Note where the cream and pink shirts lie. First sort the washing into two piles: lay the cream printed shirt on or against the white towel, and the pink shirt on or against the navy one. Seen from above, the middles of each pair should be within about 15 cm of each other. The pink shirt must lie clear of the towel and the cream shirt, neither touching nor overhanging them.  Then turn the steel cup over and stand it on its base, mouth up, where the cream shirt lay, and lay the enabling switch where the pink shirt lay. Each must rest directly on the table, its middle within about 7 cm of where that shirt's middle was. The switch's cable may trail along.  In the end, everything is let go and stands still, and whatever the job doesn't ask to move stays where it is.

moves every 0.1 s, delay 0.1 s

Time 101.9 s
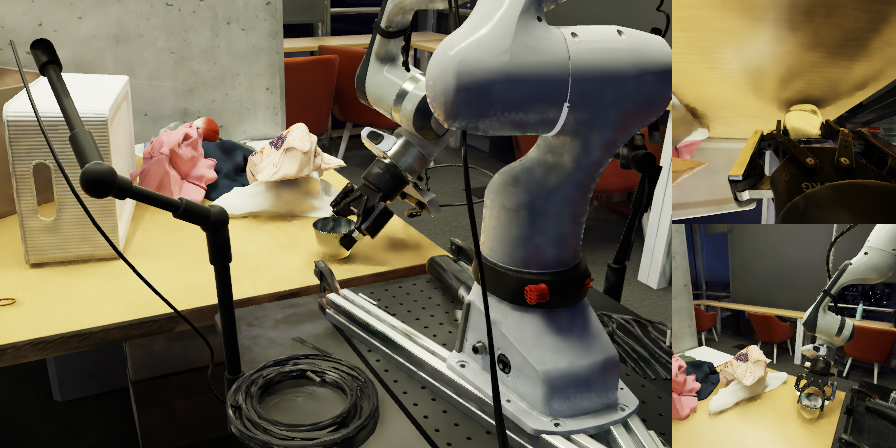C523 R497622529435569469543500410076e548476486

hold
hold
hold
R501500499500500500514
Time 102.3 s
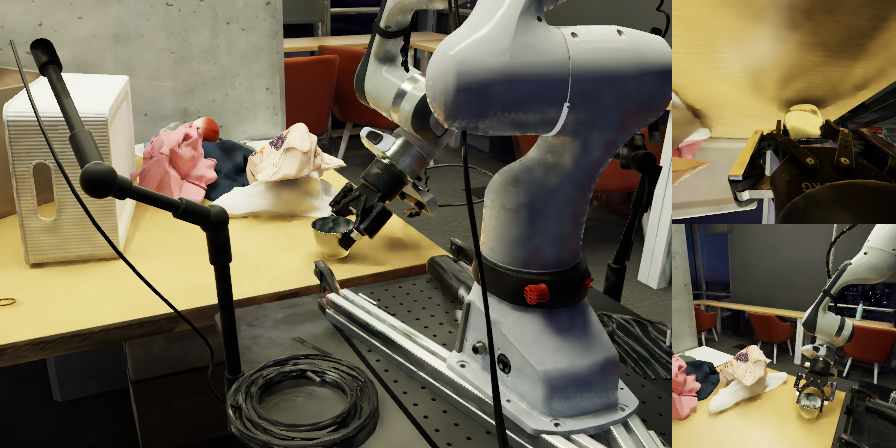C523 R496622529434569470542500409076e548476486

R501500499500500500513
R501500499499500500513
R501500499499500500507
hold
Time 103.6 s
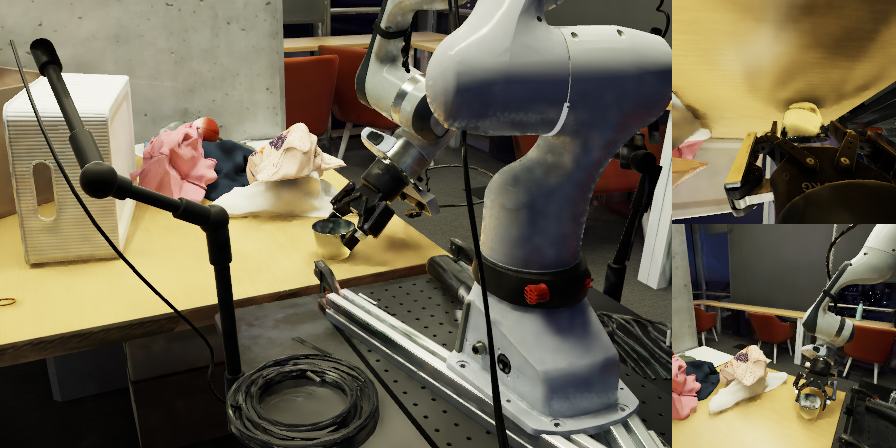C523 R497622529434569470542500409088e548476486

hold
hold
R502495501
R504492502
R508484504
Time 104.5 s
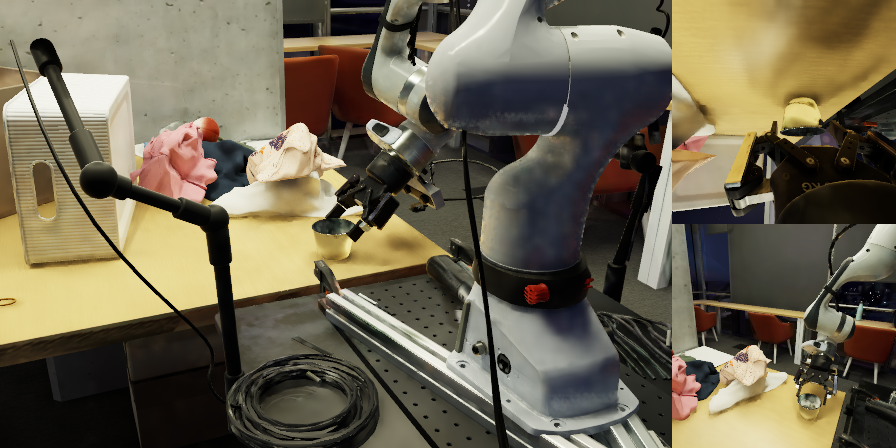C523 R500616531433568469542500409088e549473483

R526447499497508492500e512462456
R524449487494516486500
R520453475492522482500
R520462466491526478483
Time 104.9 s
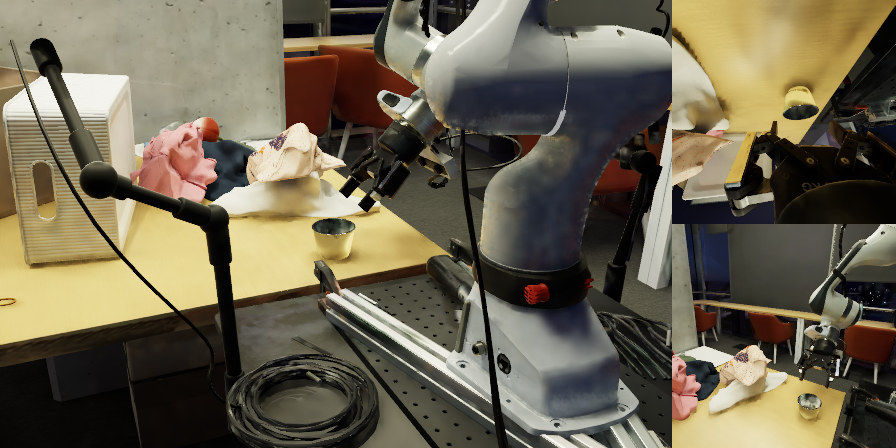C523 R505603533436572474529491405088e551464473

R522470463491528475483
R526478462491529474486
R529483462492530474500
R534490463492531474500
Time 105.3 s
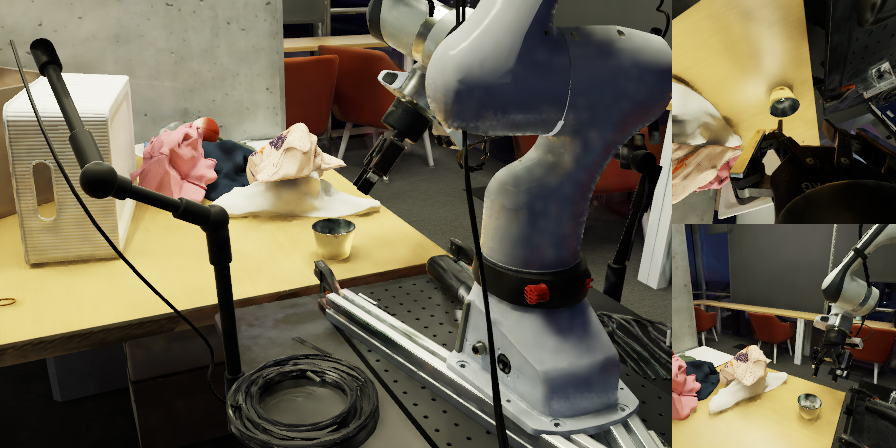C523 R510596524447583481497475403071e550455457

R538494464492531474500
R540498465493531475500
R541500466493532475500
R540502467494532475500
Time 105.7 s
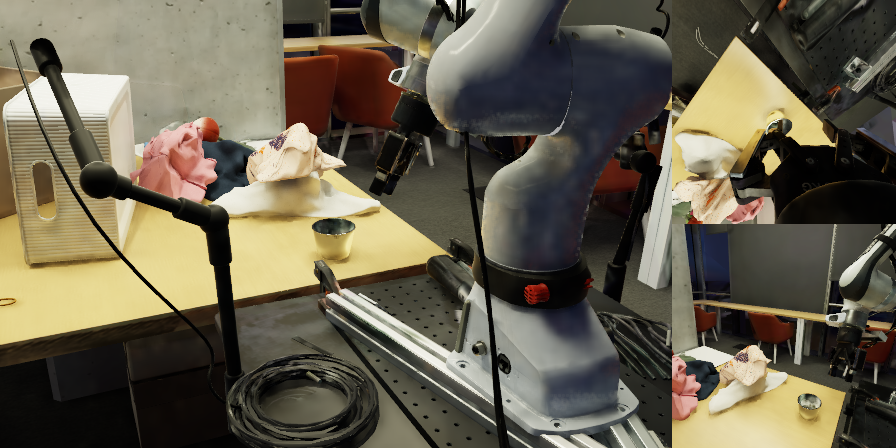C523 R519595516461591484465469412071e551451445

R539502468494531475500
R539502469494531475500
R540502470494531476500
R541502471494531476500
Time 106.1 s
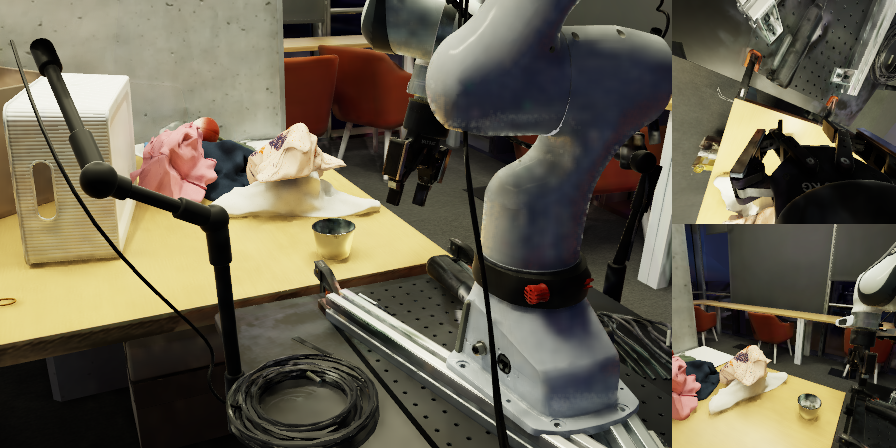C523 R530597505480596482429473435071e551449435

R541502471494531476500
R538502473494529477500
R534501474494526479500
R529500479496522482500
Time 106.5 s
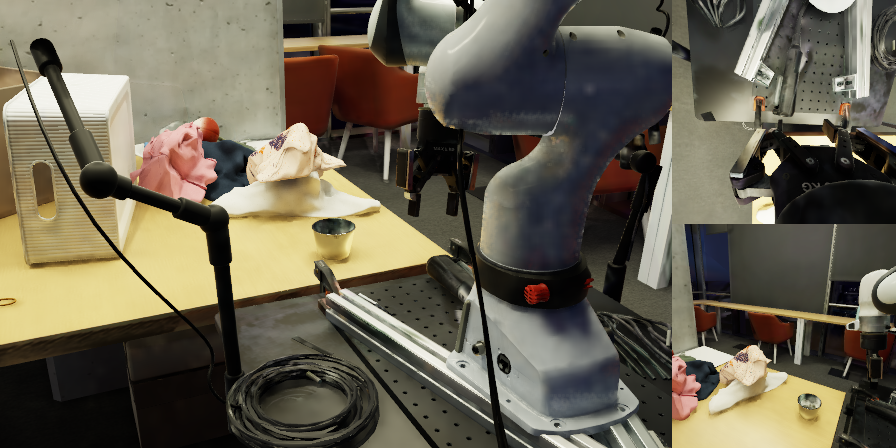C523 R540599497495597477409486462071e550449431

R525500482497518485500
R520499487498513488500
R517498490499509490500
R512498494500505493500
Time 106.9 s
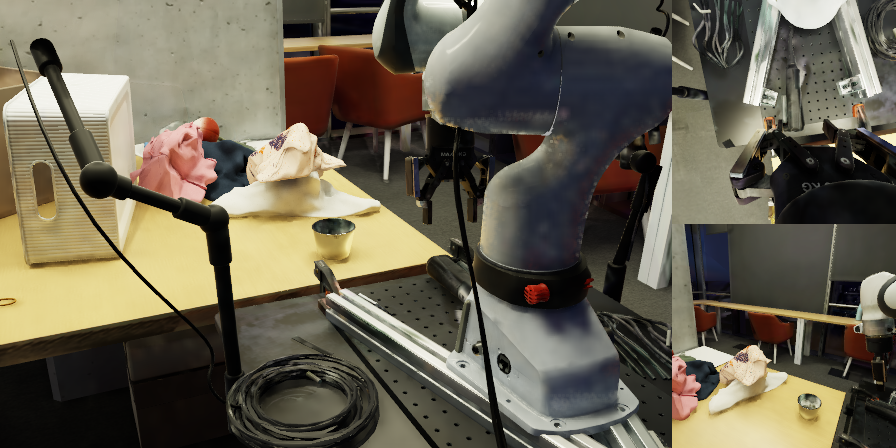C523 R544599493502596473403495476071e550449430

R509497496501502495500
R508497497501500496500
R507497497501500497500
R507497498501499497500
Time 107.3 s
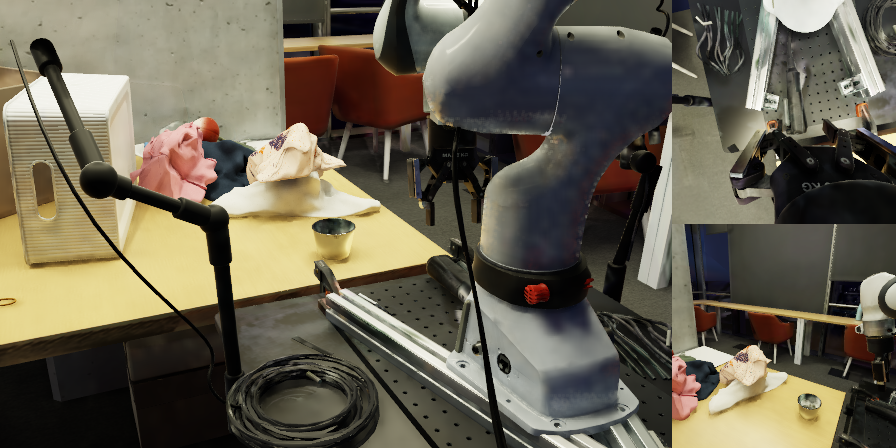C523 R545599492503596471402497480071e549449430

R507497498501499497500
R506498498501499497500
R504498499
R502499499
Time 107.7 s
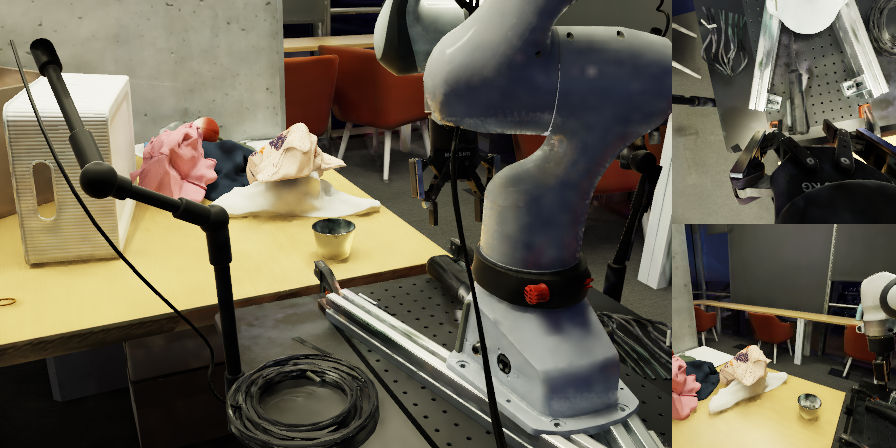C523 R547599492505596472402499480071e549449429

hold
hold
hold
hold
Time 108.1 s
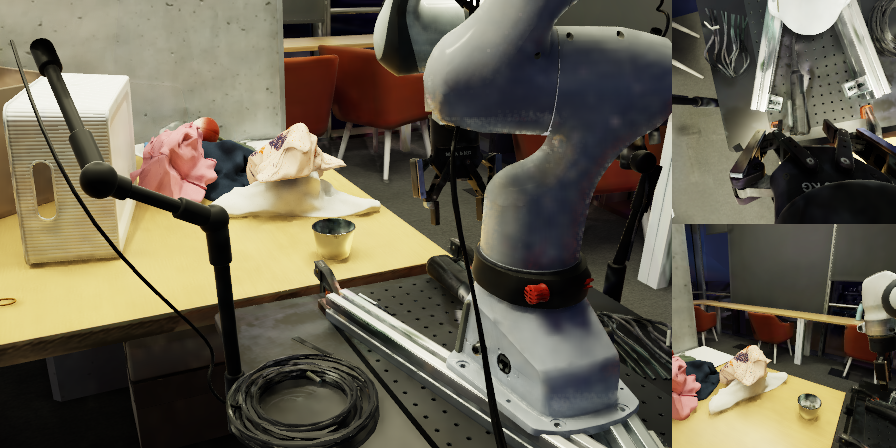C523 R547599491506596473402501479071e549449428

hold
R500511497500498501500
R500520494500495501500
R500534491500493501500
R499543490500492501500
R498545490500493502500
R497535494500495502500
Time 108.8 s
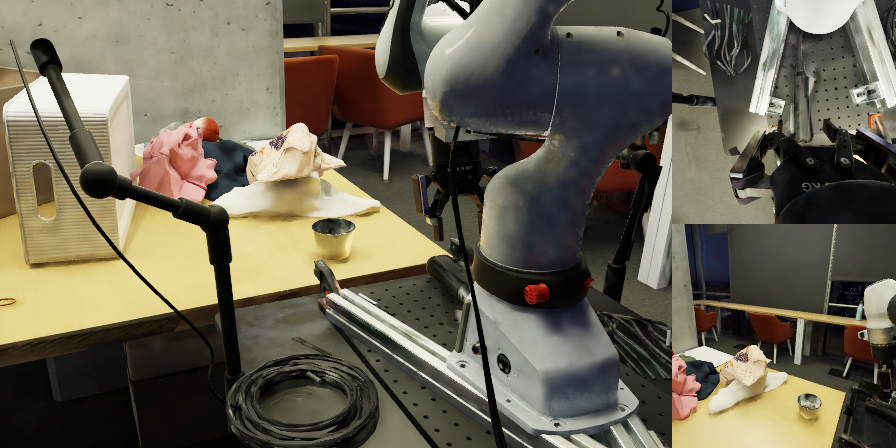C523 R548605488509596473404502473071e549449433

R496531496500498502500
R497526499
R497525499
R497523498
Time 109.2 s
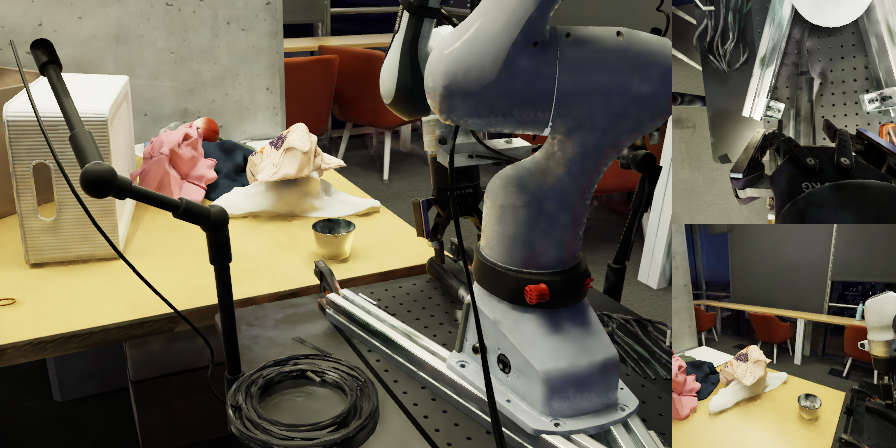C523 R549613486510596473405502470071e551451443

R497521498
R497519499
R498517500
R499516500
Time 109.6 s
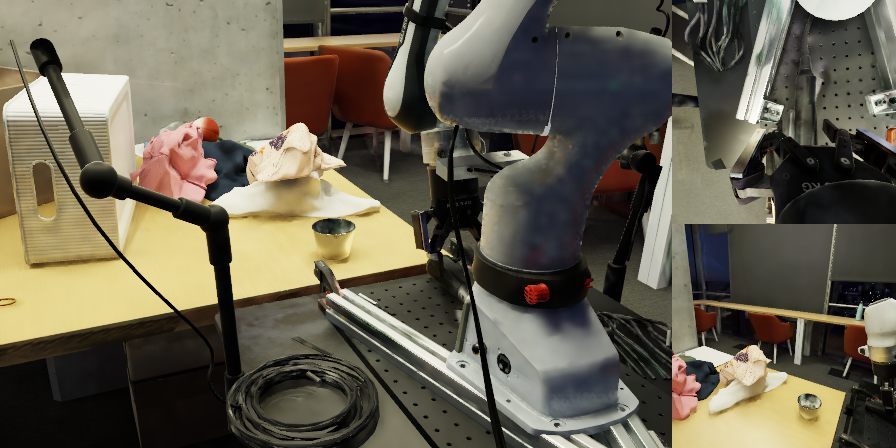C523 R548617484510596473405502469071e553452449

R499515500
R499513501
R499512502
R499510502
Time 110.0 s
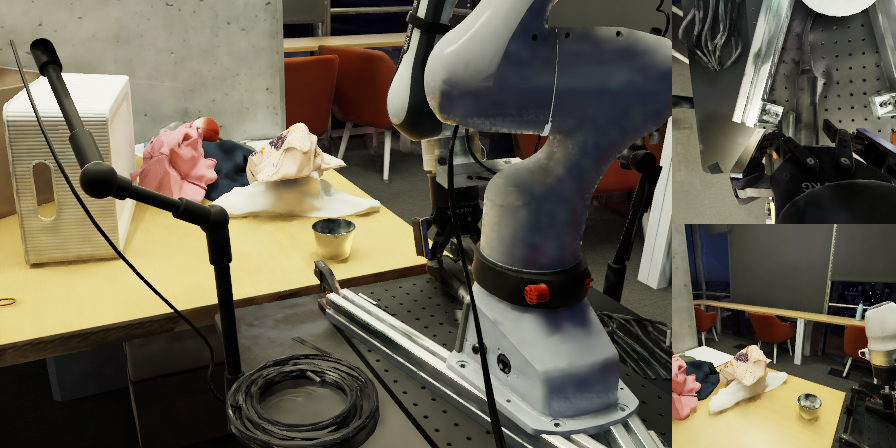C523 R548620484510596473405501469071e553453452

R499508503
R498507504
R498506504
R498506504
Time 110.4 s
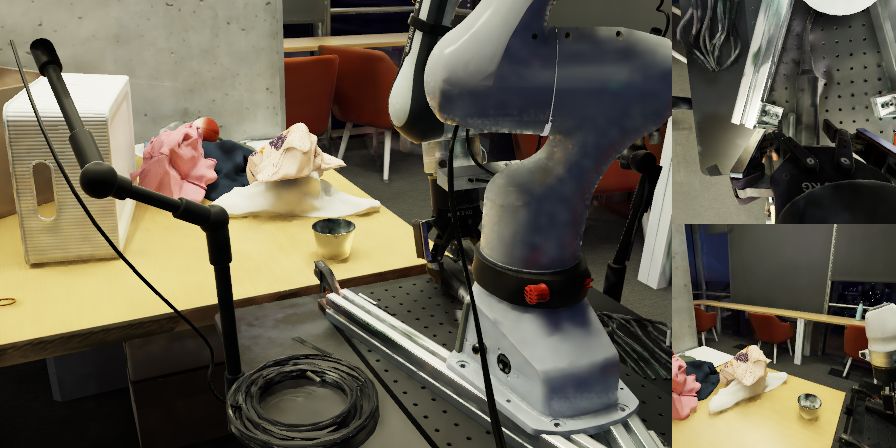C523 R548620484510596473405501470071e554454453

R498506503
R498504502
R498503502
R498501502
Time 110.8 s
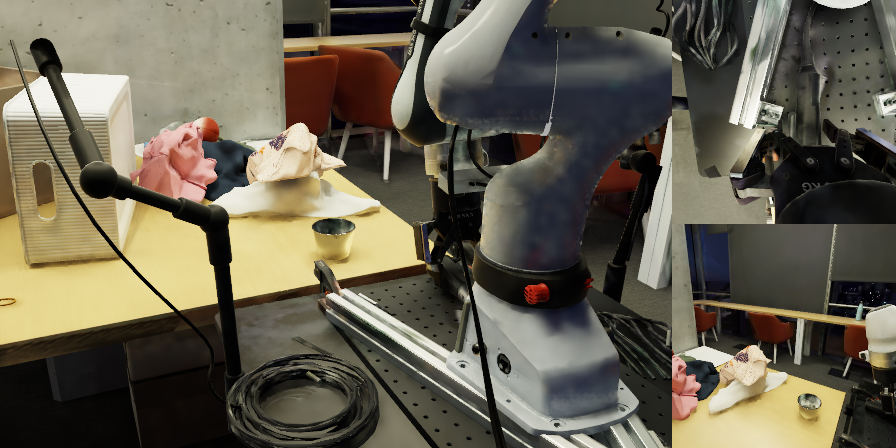C523 R548622484508596473404500471071e555454455

hold
hold
hold
hold
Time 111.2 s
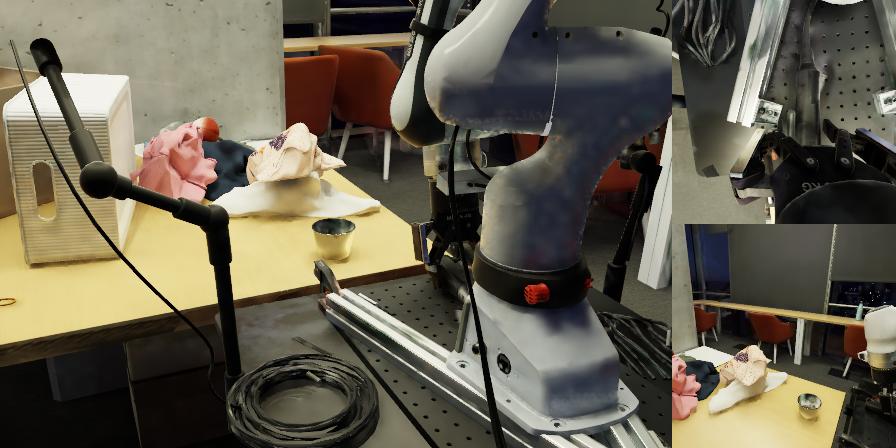C523 R548622485508596473405500470071e555455456

R501498499
R501498499
R501498499
R501498499
R501498499
R501498499
R501498499
R501498499
R501499499
R501499499
R501499498
R501499498
R501499498500500500460
R501500498500500500460
R501500499500500500460
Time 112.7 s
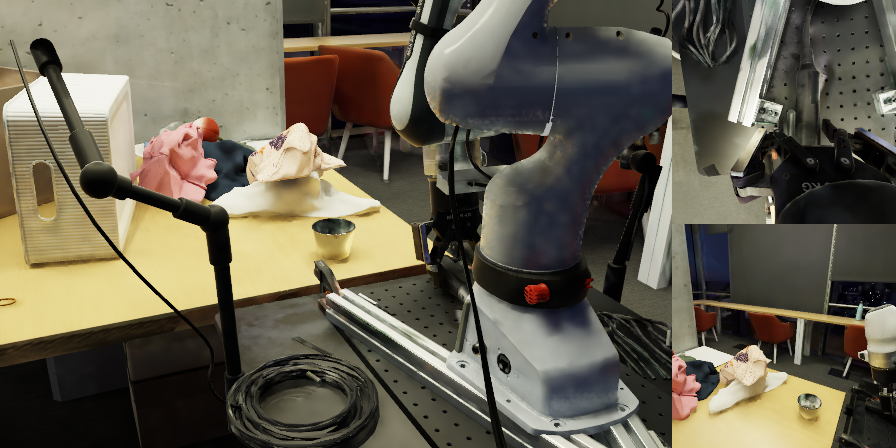C523 R548622485508596474405500470063e554454455

R500500500500500500460
R500500500500500500460
R500500500500500500460
R500500500500500500460
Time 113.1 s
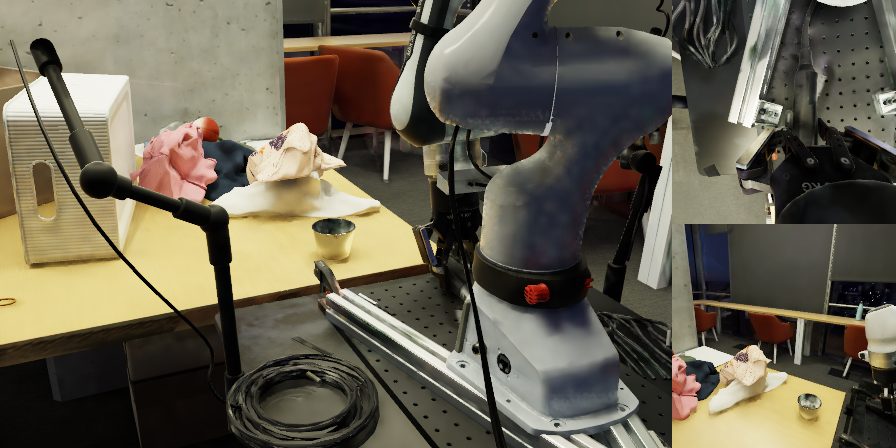C523 R548622484509596474405500470050e554454455

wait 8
R500495502
R499490503
R498480506
R496470510
R494458515
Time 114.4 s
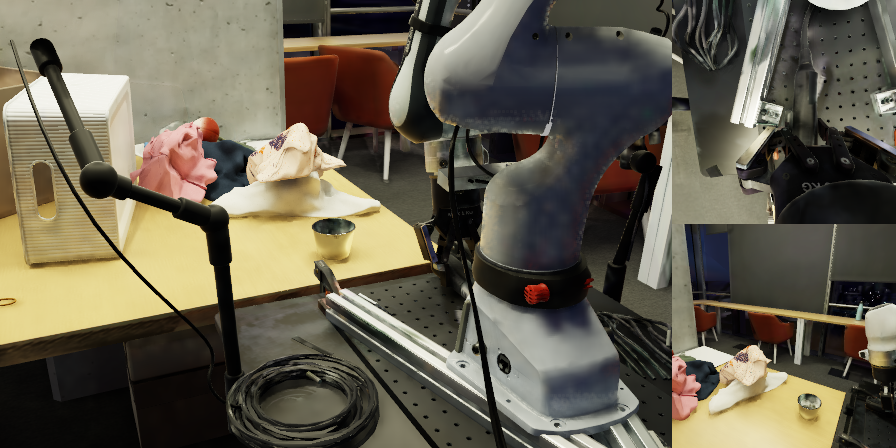C523 R548620484508596473404500472050e554453452

R492450519501497500490
R486447529501495500490
R480447536501494500490
R469454547501492501490
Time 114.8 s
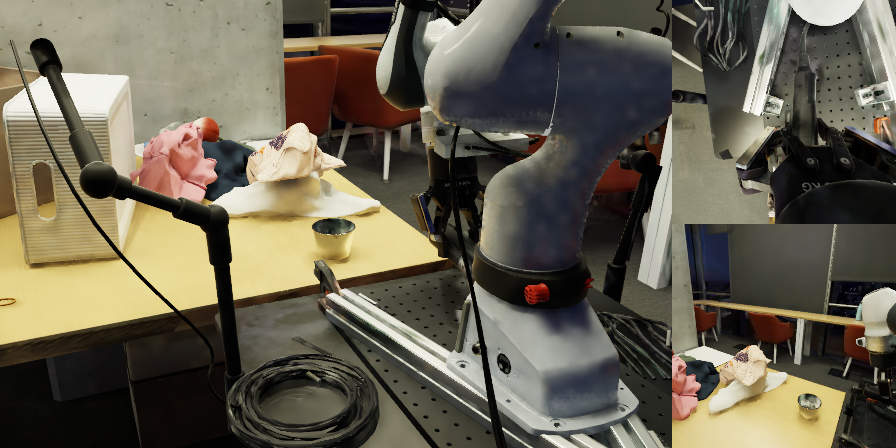C523 R546606490510596473405501470050e550450439

R460462555500491501490
R448471558499490502490
R440479557498490502490
R429488550497491502490
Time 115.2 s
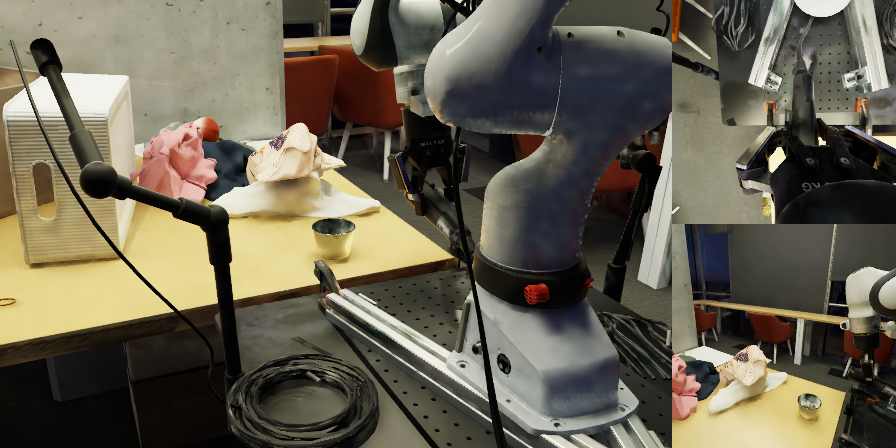C523 R536595505512597477408502461050e548450437

R422495544497492501490
R415502534497494501490
R411506526497494500490
R409510519497495500490
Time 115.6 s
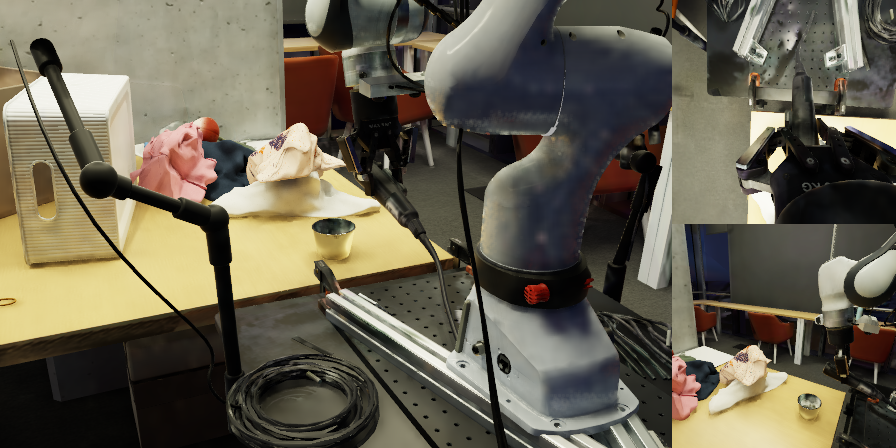C523 R516593514512597478411501455050e546452445

R408511514497496499490
R407512512497496499490
R407512512498496499490
R406512512498496500490
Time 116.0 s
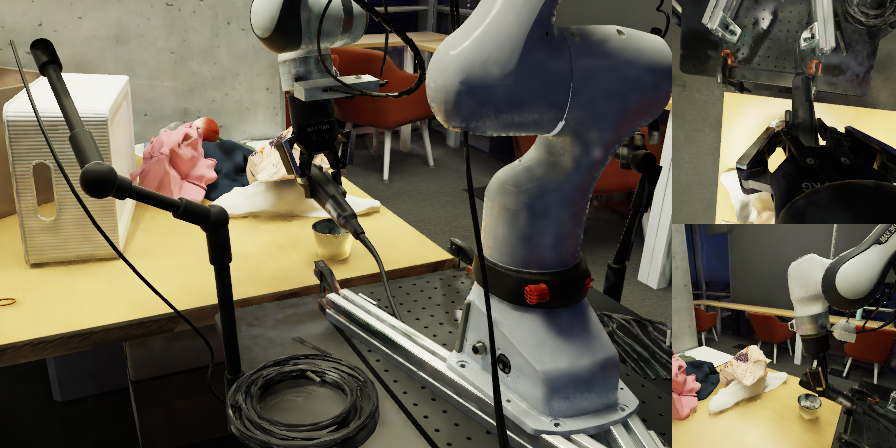C523 R488595515514596478414501449050e540457458

R405512512498497500490
R404514513498498500490
R397512522500498502490
R395518532503499505490
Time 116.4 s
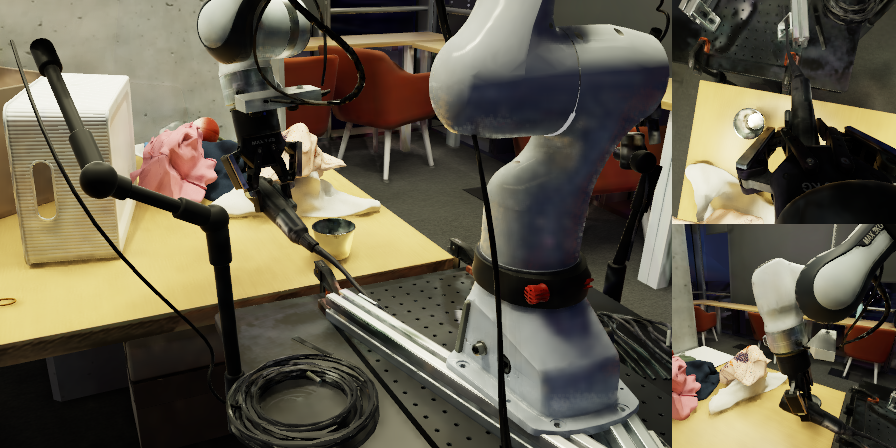C523 R472599510521594473417503444050e532464467

R391523541505501508490
R392531548507503511490
R391537552508505514490
R500500500500500500490
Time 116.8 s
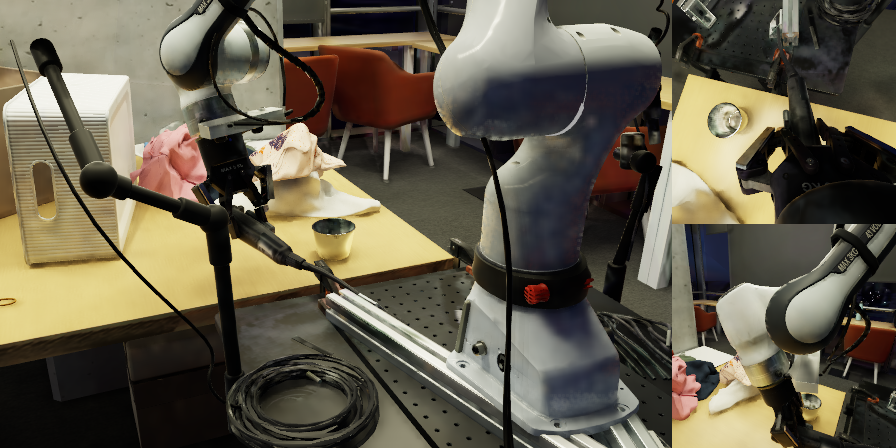C523 R463608506531590470421506439050e523473475

R500500500
R499498498
R497499497
R496500497
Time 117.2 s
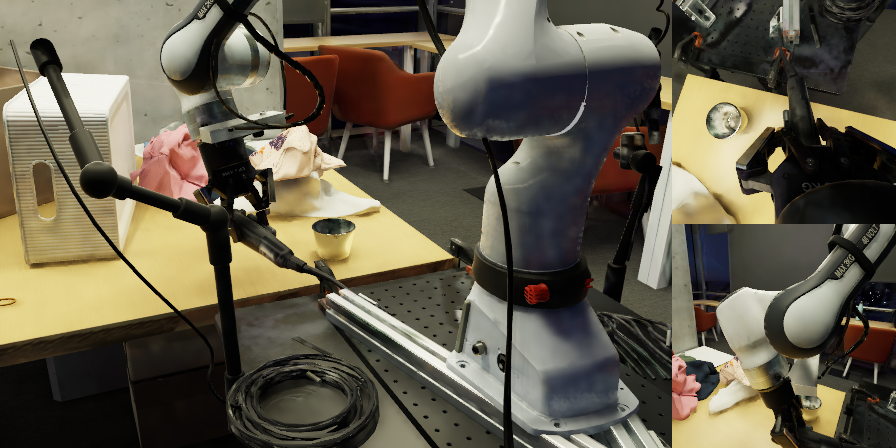C523 R464609506531590470421507440050e523474476

R496500497
R496500497
R504497496500500502490
R512493495501500504490
R525487494502501506490
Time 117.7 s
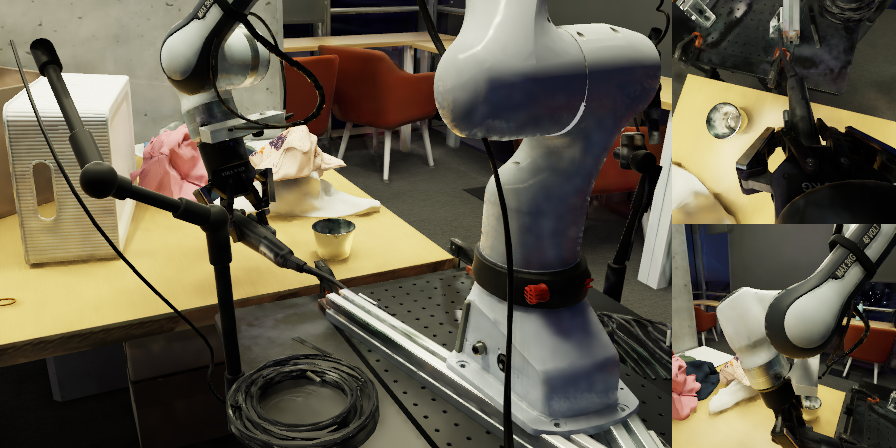C523 R464609506531590470421507439050e523473475

R536482492502503509490
R533483492501503508490
R538482492501505507490
R539482492502506507490
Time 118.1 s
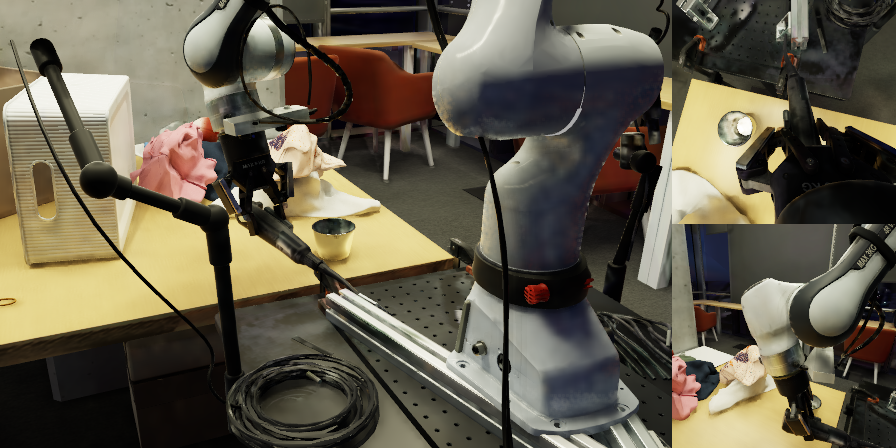C523 R472606506525593472419504441050e529467470

R532486490501505506490
R541488488499506504490
R549490486497508502490
R545495483496507500490
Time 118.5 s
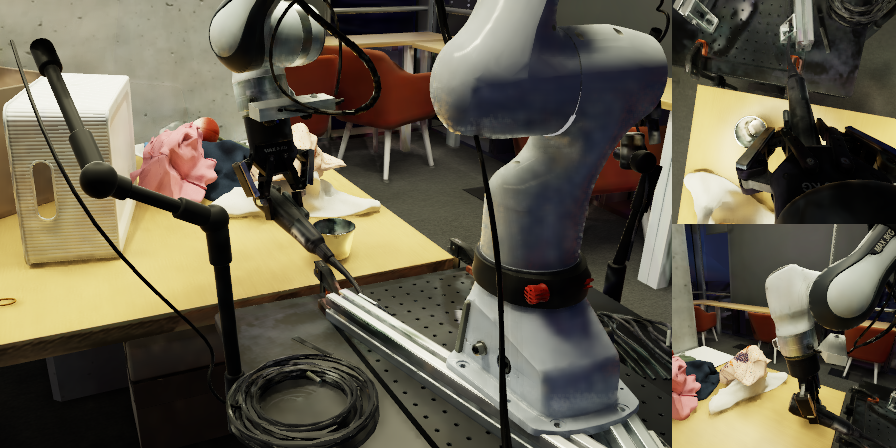C523 R480600509515596475415500448050e535460462

R552498482494509498490
R556500480493511497490
R552503477492509497490
R553505475491509496490
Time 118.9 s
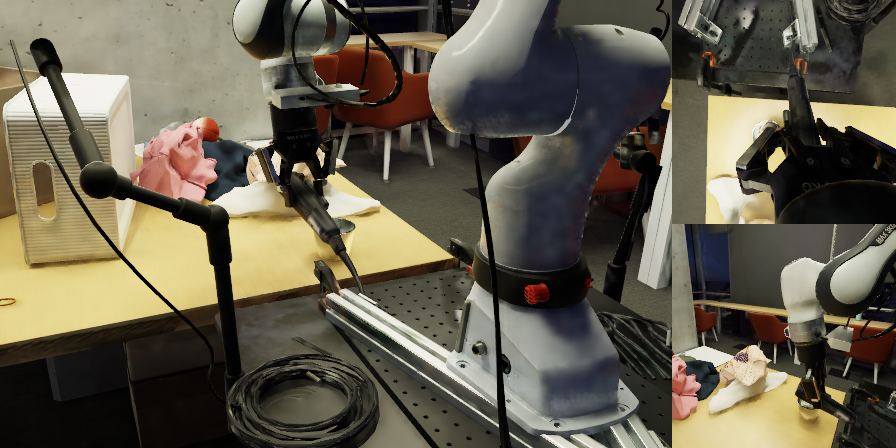C523 R487597512511596475410499456050e539457458

R550507472491508496490
R547507471490507496490
R543507469490506496490
R538508467490504496490
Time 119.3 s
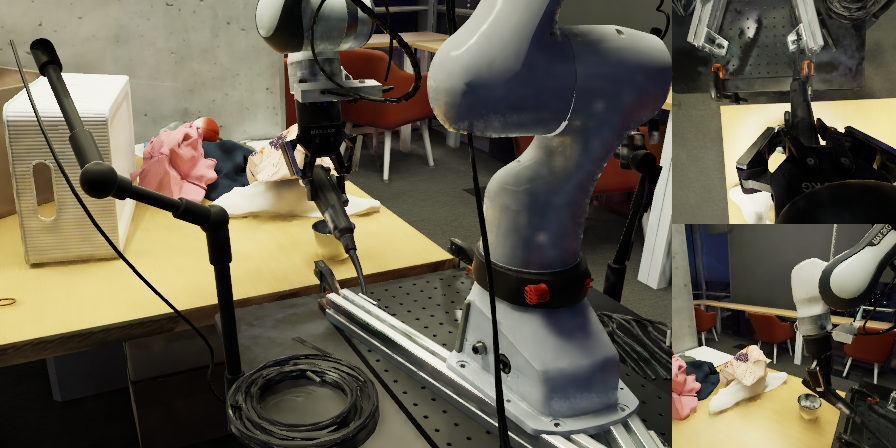C523 R496595514509596473406499466049e541456455

R535508466490503496490
R532508465490502497490
R532508465490502497490
R531509465490501497490
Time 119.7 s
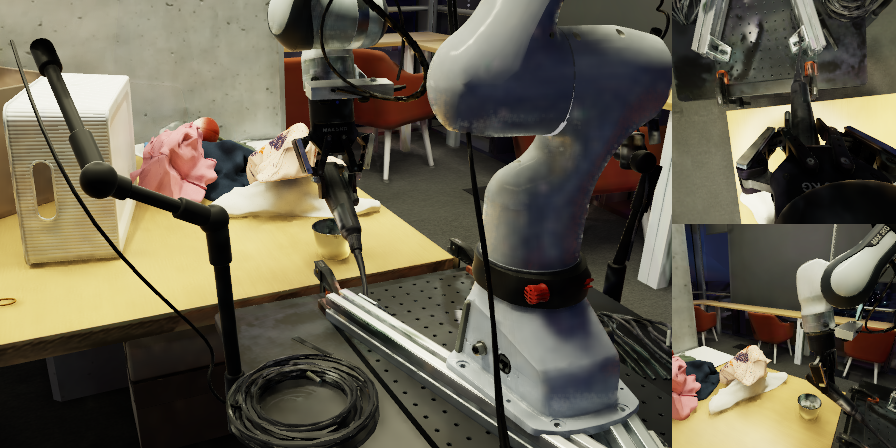C523 R501595515507596472404499472049e543455454

R531509465489501496490
R529509465489501496490
R525510464489500497490
R514506478494500499490
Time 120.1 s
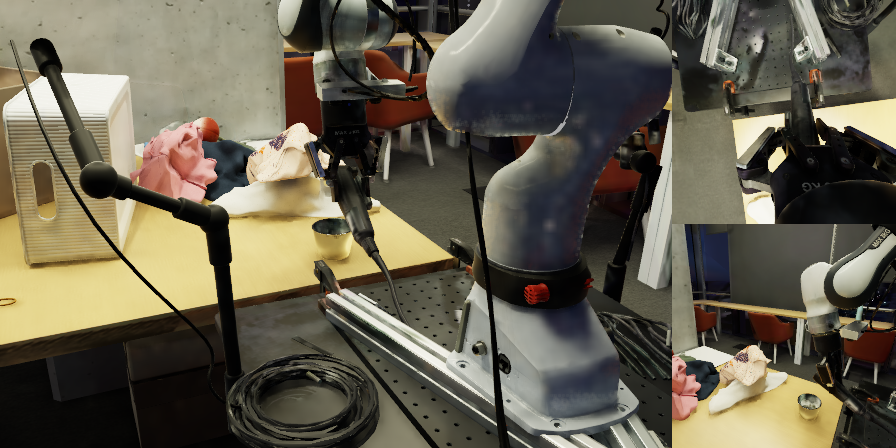C523 R508597508510593466404500474049e544454453

R505499491497500500490
R501496497
R500496499
R500496499
